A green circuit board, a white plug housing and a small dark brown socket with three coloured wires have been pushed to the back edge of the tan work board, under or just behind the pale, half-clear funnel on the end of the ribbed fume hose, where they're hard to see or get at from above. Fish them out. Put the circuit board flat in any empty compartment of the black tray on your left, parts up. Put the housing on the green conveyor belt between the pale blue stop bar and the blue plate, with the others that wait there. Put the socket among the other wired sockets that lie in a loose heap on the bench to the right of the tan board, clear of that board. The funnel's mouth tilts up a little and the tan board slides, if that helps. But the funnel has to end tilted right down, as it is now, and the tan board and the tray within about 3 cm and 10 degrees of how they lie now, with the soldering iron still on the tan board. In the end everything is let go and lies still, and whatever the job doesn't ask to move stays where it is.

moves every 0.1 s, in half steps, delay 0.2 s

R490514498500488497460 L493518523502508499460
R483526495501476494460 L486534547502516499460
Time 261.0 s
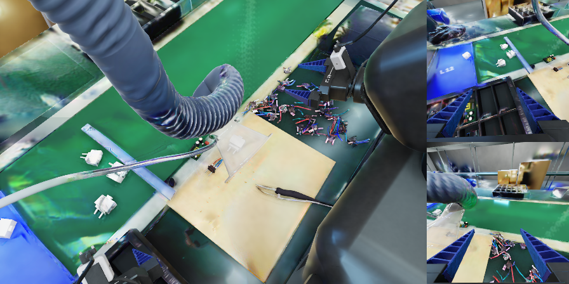C559 R555660400414525544546501589104e668613337 L449662277453558566583505555103e526636187

R482534497499472493468 L484544557503518497462
R482536497498474491487 L484544557504518499482
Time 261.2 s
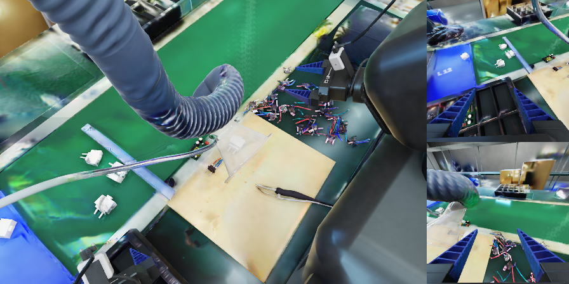C559 R553663399410527534535500594067e667609346 L448666282458558570587504549065e521637189

R480536498498474491495 L483544555503518497493
R480534498499472493500 L484544557503518497500
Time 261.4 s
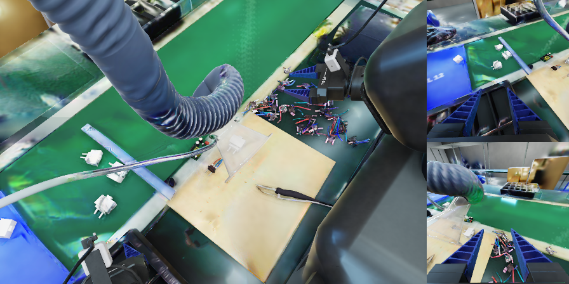C559 R551666398408529527528499596059e665606352 L446670287461557573589504545054e518638191

R482534497499472493500 L482542558503518497500
R482534497501472492500 L484544557505518496500
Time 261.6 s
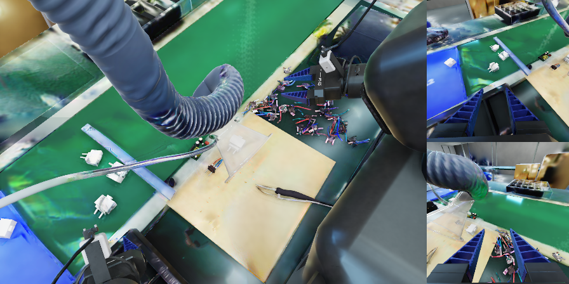C559 R549669398407531518518500598058e661602361 L445674293467556576592503538053e513639194

R481532495501472492500 L488542558503518497500
R480530498502472493500 L494542559503516497500
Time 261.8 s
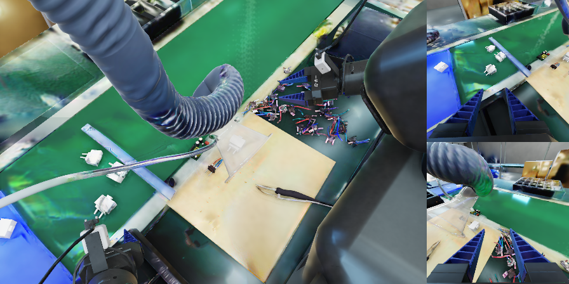C559 R546673397406534505506500600058e655600369 L443680300474555579595501530053e507641199

R481528495502472493500 L503534564505518496500
R481528495502474493500 L509534565503518495500
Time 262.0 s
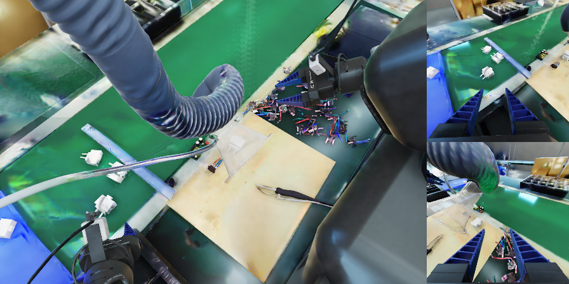C559 R544676396407537496495499600058e650599374 L443683306480555581597500524053e503642204

R481526495502474493500 L516530564503516495500
R479526494501472494500 L523526564503514495500
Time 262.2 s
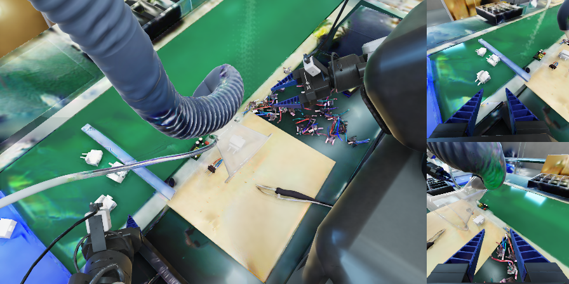C559 R542679395409539487485499599058e645601377 L444687313486554583598498518053e500643209

R477524493502472496500 L530524563503514495500
R478524495503472495500 L533520563503516495500
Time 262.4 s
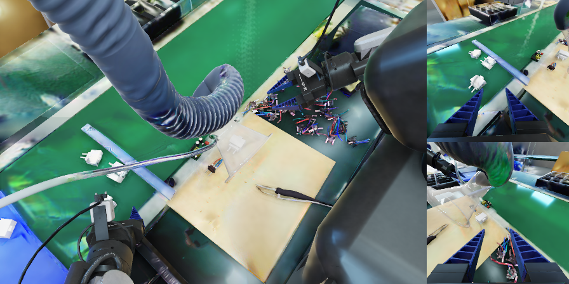C559 R541681394411540480478499597058e642602379 L446689317490553584599497514053e499644212

R478522492503472495500 L535520562503516495500
R477520493503474495500 L533520563503514495500
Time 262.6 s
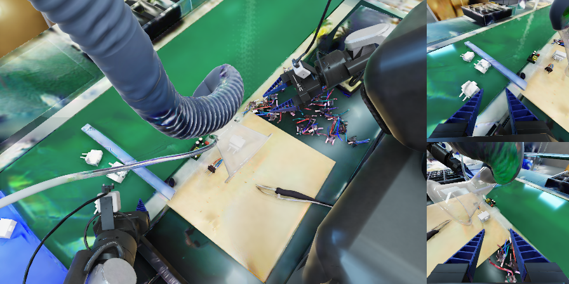C559 R538684393415543469465499594058e635606382 L450691325497552585600495507053e497646219

R478520492502474496500 L536520564502514496500
R478520492502472496500 L537520562502514496500e481500549
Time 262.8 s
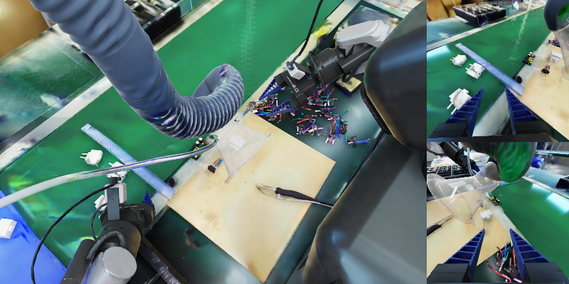C559 R536686392418544463458499591058e631608383 L452693330501551586600494503053e496647223

R480522491503472495500 L542518559502516496500e484498547
R477520490503474495500 L546522553500516497500
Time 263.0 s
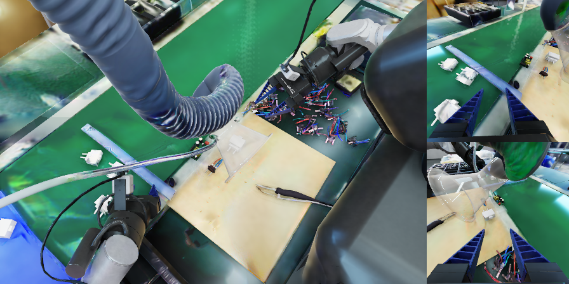C559 R534688390423545455449499586058e625611384 L456695336506550586600492498053e495647228

R477522488502474496500 L551518551500516497500
R475522484502472496500 L555518546499516498500
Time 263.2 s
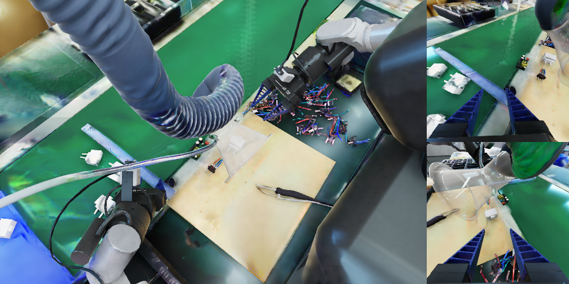C559 R532690389429547448440499580058e618614385 L461697342511550586599492492053e494647232

R485514494503484497500 L533510528500510500500
R485512494502488499500 L529508523500508500500
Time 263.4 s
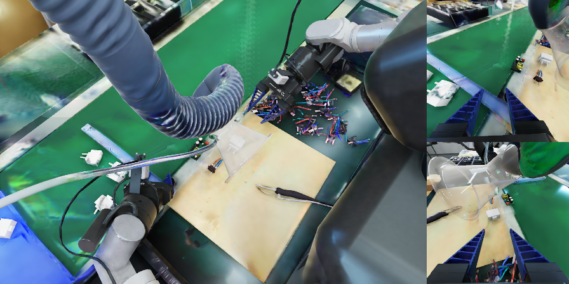C559 R529693386436548440432500573058e609617385 L467699347517550585599491486053e494648237

R487518487502486499500 L533510525500508500500
R480516485502486499500 L538510528500510500500
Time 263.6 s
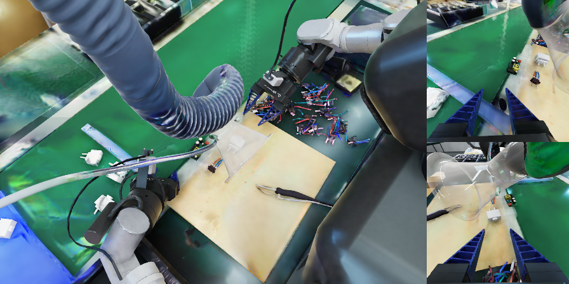C559 R529694386438549439429500571058e604618384 L468700348518550584598491485053e494648239

R492510496502492499500 L520508515500506500500e490492510
R492508493502494499500 L516504513500506500500e488492507
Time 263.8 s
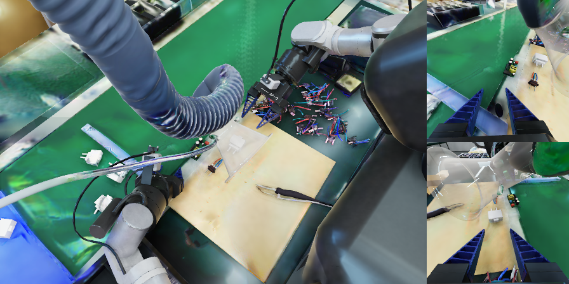C559 R527695384442549435426500567058e599620383 L472701351521550584598491481053e494648240

R494510492502494499500 L516506513498506501500
R493508488500492500500 L520504515
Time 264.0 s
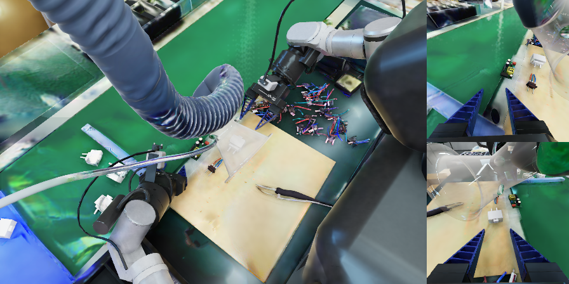C559 R526696383443550435424500565058e596621382 L474701352522550583597491479053e493647242

R494508492 L516504510500504500500
R495506497502496499500 L512504508
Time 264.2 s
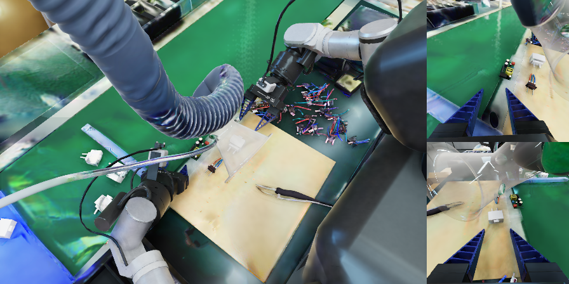C559 R526697382445549433422500563058e593622381 L476701354524551583597491478053e493647243

R496506495 L510502510500504500500
R496504495 L510502510
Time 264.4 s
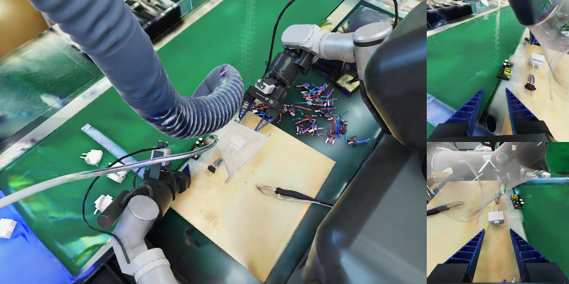C559 R525698381446550432421500562058e590623380 L477702355525551583597491476053e493647244

R497504497500498500500 L508502507
R498506494500496500500e459510481 L507504505500502500500
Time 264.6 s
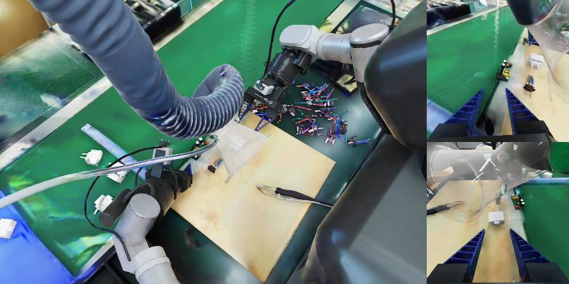C559 R524698381446550432421499561058e588623380 L478702356526551582597491476053e493647244

R495504497e463508483 L507502505e486490501
Re478504489 L504500505
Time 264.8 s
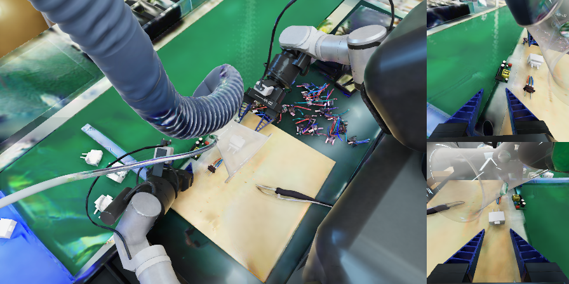C559 R524698380447550431420499560058e587624379 L479702356526551582596491475053e492646244

Re484502493
Re487502493
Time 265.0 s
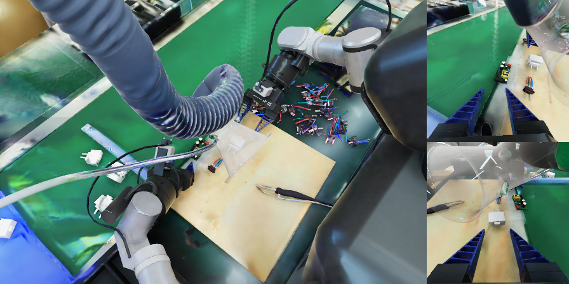C559 R524699380447550431420499560058e585624378 L479703356526551582596491475053e491646244

Re488502494
Re488502494
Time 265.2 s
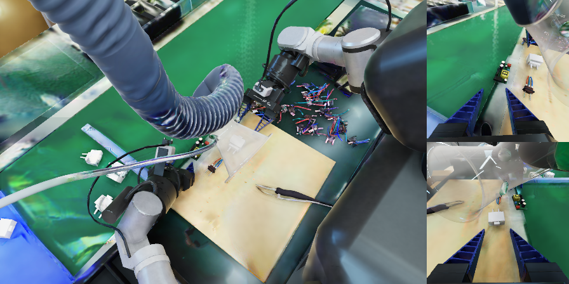C559 R524699380447550431420499560058e585624378 L479703356526551582596491475053e491645244

R490508485 L519504518
R480518469 L539508535500498500500
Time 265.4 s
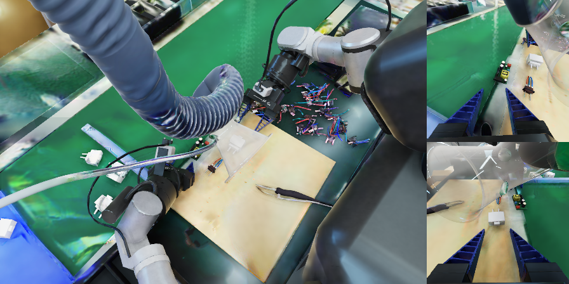C559 R524699380447550431420499560058e585624378 L479702356526551582596491475053e491646245

R480522462 L542508543
R484520464 L530504540
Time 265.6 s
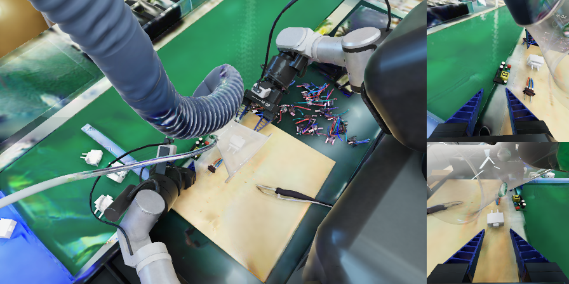C559 R521701377447550431420499560058e587624379 L484704361525551582597491476053e493646247

R486518473 L517504530
R490518478e491508492 L512506524
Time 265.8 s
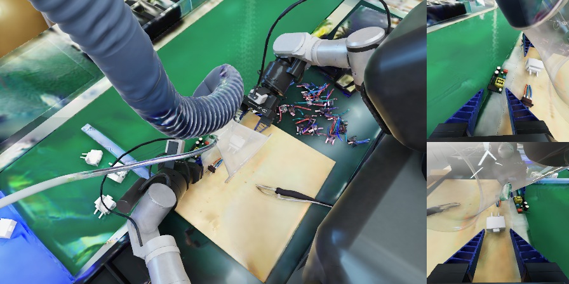C559 R519702374447550431420499560058e588625379 L486704365526550583597491476053e494647250

R496512488499498498460 L504506512500500500460
R500504497500498500460 L501502504500500500460
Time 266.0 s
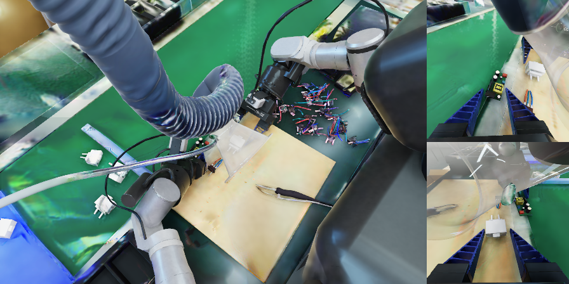C559 R518704372448550431420499560051e587626378 L487704367526550582597491476047e495647252

R500500503502502499460e504498502 L499502498500500500461
R501500502502502499460 L499502498500500500465
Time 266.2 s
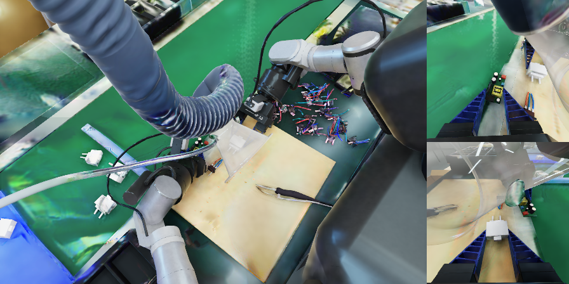C559 R518704372448550431420499560044e587625378 L487705367526550583597491475036e495646252

R503500497500500500460 L499502498500500500465
Re493504495 L500500500500500500465
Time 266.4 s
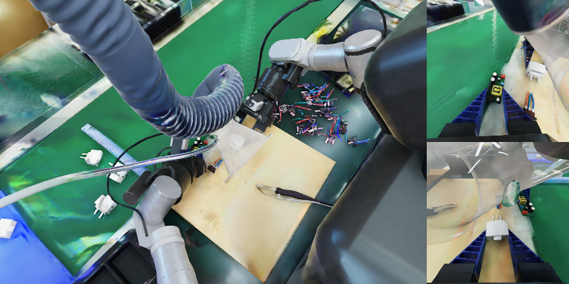C559 R518704372448550431420499560044e588625378 L487705367526550583597491475036e495646252

R505492506e503496503 L496494498
R508484509e510490510 L493486498
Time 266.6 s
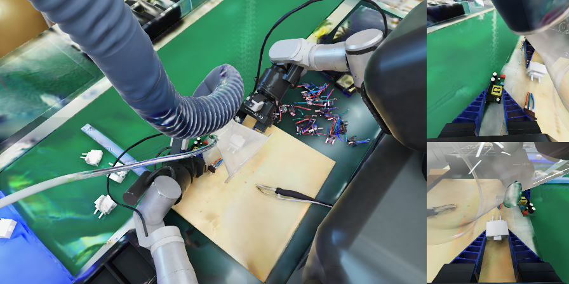C559 R518704372448550431420499560044e588625378 L487705367526550583597491475036e495646252

R511480514 L490484498
R506480511 L492484499e481488492
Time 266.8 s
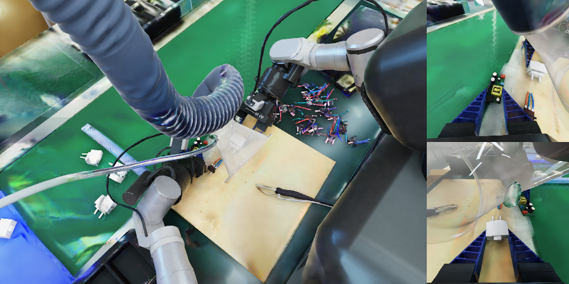C559 R519702373448550431420499560044e589624379 L487704366526551582597491476037e494646252

R503482510 L492486499e482488494
R502484509 L494490499
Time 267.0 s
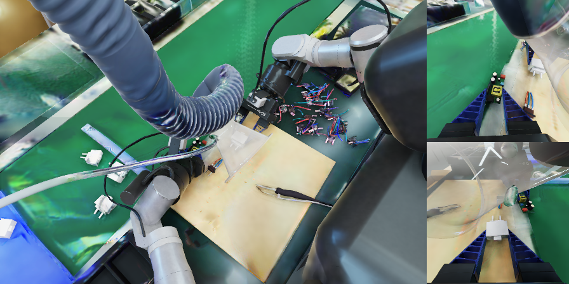C559 R520701374448550431420500560044e591623380 L486702366526550583597491476037e493645251

R501486507 L498492501
R501488504 L497492500
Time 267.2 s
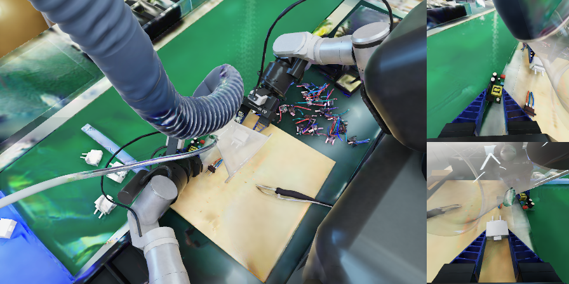C559 R521700375448551431420499560044e592622381 L485702366525551582597491476037e491645251

R501488504 L497490500
R502488506 L497490500
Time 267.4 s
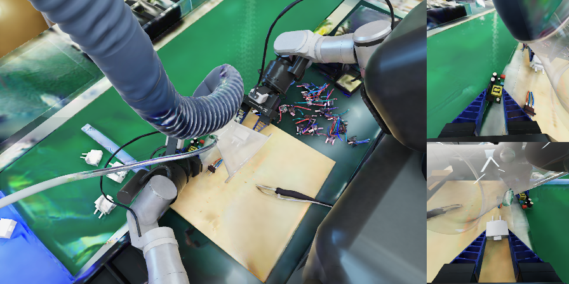C559 R521699375448550431420499560044e592622381 L485701366526551582597491475037e491644251

R502488506 L496492501
R500490503 L497494503
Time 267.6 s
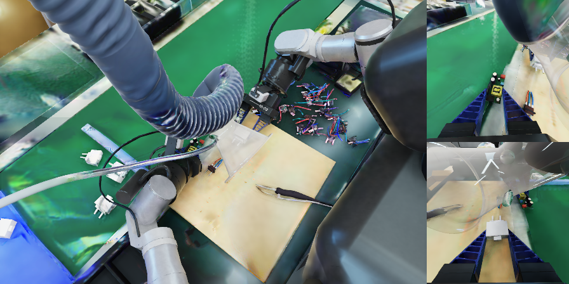C559 R522698376448551431420499560044e593621382 L484701366526551582597491475037e491644250

R498494501 L498496501
R496496501
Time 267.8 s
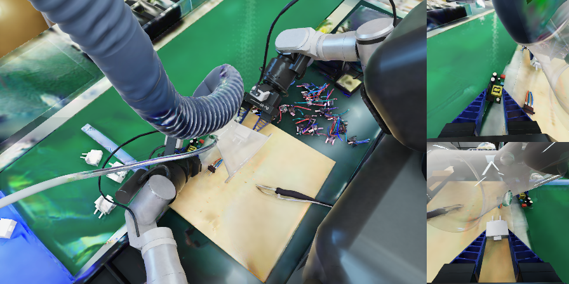C559 R522698376448550431420500560044e593621382 L484700366526551582597491475037e491644250

R496496501
R496496501
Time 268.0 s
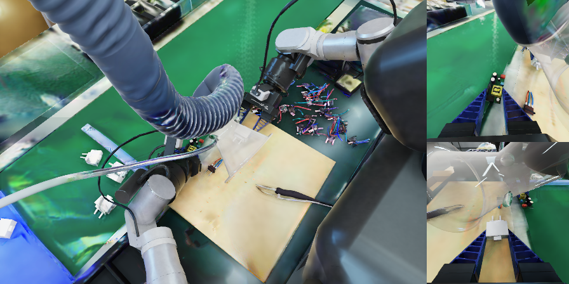C559 R522698376448550431420500560044e593621382 L484700366526551582596491475037e491644250

R497496500
hold
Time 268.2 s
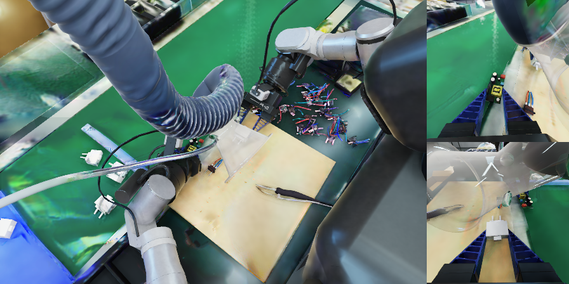C559 R522697376448550431420499560044e593621382 L484700366526550582596491475037e491644250

hold
hold
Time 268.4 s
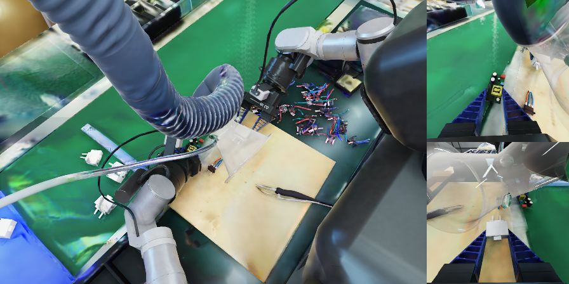C559 R521697376448550431420499560044e593621382 L484700366526550582596491475037e491644250

hold
R525498516500510500490 L477494485500498500490
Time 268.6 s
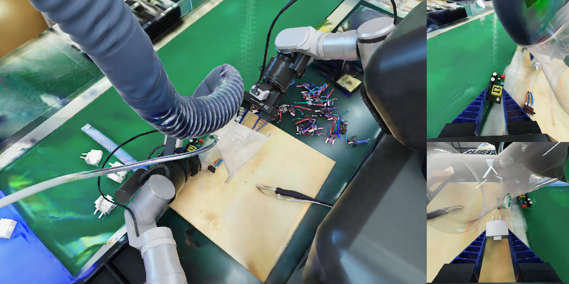C559 R521697376448550431420499560044e595620383 L484700366526550582596491475037e490644250

R551494531500520500490 L452490469
R569496532499524498490 L440490461500494500490
R563494521497524500490 L445490460500492500490
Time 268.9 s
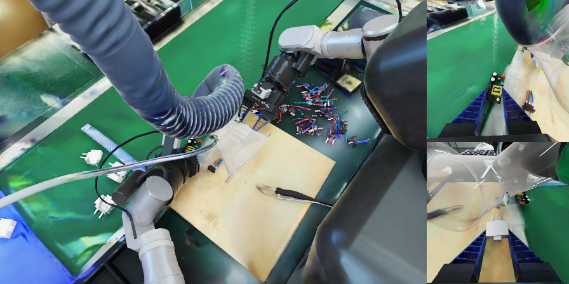C559 R526696380443551436425499566044e602618384 L480699363525550583597491476037e489643248

R566496506498524501490 L449490456500492500490
R569496493498524501490 L449488456500492500490
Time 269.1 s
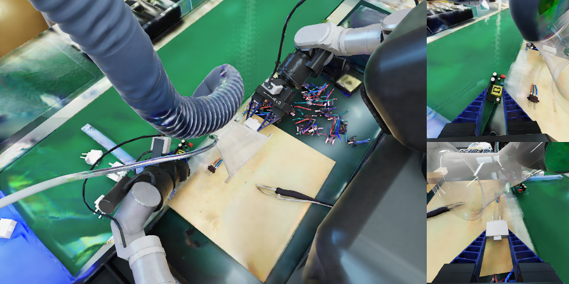C559 R534695384435550443433499574044e615615385 L472697358522550584597491479037e487642244

R566496470497520500490 L451488455501490502490
R559496455497518500490 L451488455501488502490
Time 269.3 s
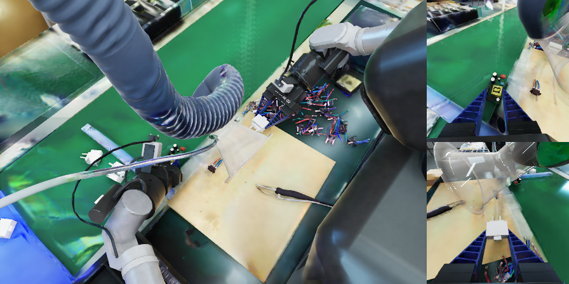C559 R541695383431550449440498580044e624611384 L467696353519550584598492483037e486642240

R553496442497516500490 L451488452501486502490
R552498440499514498490 L452486454500486503490
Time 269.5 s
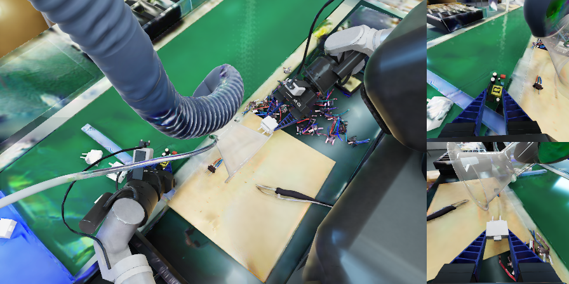C559 R546695379427550453445498584044e633607383 L462695348515550585599492487037e486641235

R544498436497514500490 L454486452498486501490
R536498433497516500490 L454486452500486503490e506498459
